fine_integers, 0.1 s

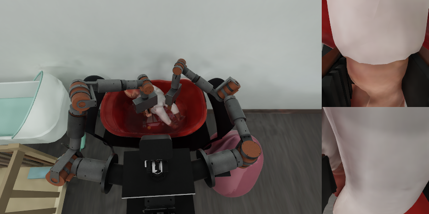R 414 -112 289, -25 9 -96, 82 -52 -26, 59. L 345 57 325, -20 1 -98, 48 -87 -11, 26. Camera -140 -8 1303, 47 -3 -88, -6 -100 0
41361,-11214,28948,-25617,-14209,2581,5941,34455,5744,32456,-29691,-7730,3028,2603

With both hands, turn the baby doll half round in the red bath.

41891,-11392,27622,-25340,-14766,2676,1965,34266,5436,31130,-29549,-8387,3178,0
